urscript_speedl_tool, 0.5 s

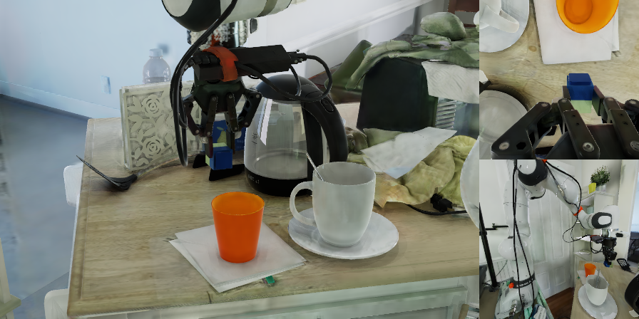R -31 363 937, 2 100 4, -93 3 -35, 32. Camera 498, 0 38 93, 100 0 0

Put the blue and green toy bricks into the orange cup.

speedl(in_tool([0.100, 0.005, 0.000, -0.01, 0.01, 0.00]), a=5)
rq_move(255)
